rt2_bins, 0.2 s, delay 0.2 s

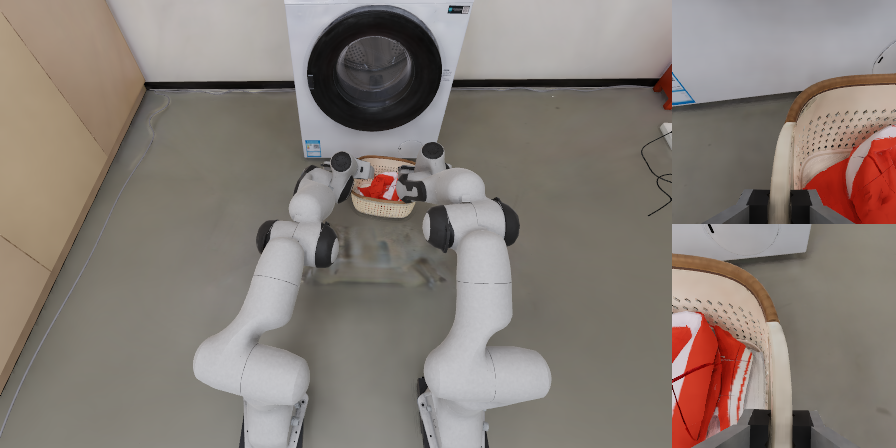R 787 -249 163, 32 -7 -94, -20 -98 1, 11. L 842 38 165, 58 -11 -81, -18 -98 0, 11. Camera -200 39 1307, 57 4 -82, 2 -100 -3

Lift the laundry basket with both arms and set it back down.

0 129 128 157 128 128 128 255 128 128 157 128 128 128 255
